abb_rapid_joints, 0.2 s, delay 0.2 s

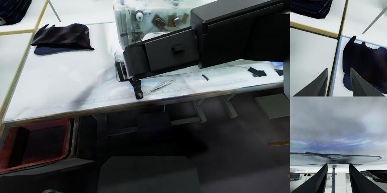R joints -78 1 107 -93 50 71 3, 573 85 17, 59 18 -79, -30 96 0, 37. L joints 50 -56 -33 60 71 12 -47, 700 583 137, 74 13 -66, 33 -92 20, 39. Torso joints 120. Base. Camera 220 27 420, 50 0 -87, 0 -100 0
T_ROB_R: MoveAbsJ [-77.7,0.9,106.6,-93.0,50.3,70.7,3.1], vmax, fine, tool0;
T_ROB_R: g_MoveTo 37.3;
T_ROB_L: MoveAbsJ [49.7,-56.4,-33.3,60.0,71.4,12.1,-46.8], vmax, fine, tool0;
T_ROB_L: g_MoveTo 39.2;
Set_torso [120.0];
Set_base [0.0,0.0,0.0];

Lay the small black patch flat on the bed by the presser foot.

T_ROB_R: MoveAbsJ [-77.7,0.8,106.8,-92.8,50.4,70.7,3.2], vmax, fine, tool0;
T_ROB_R: g_MoveTo 54.7;
T_ROB_L: g_MoveTo 39.8;
